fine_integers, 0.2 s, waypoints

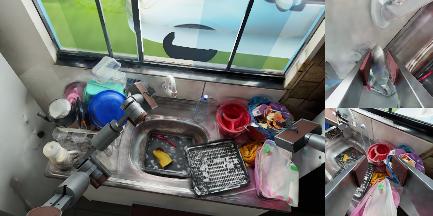R 538 -357 321, 58 49 -65, 64 -77 -1, 41. L 737 203 149, 67 -22 -71, -63 -67 -39, 25. Camera -7 43 1299, 50 7 -86, 14 -99 0
53845,-35705,32056,-24582,-8876,-11335,4135,73659,20266,14899,-25371,12237,-11538,2484

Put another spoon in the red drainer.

53854,-35721,32059,-24587,-8877,-11338,4186,73662,20256,14906,-25370,12238,-11543,917
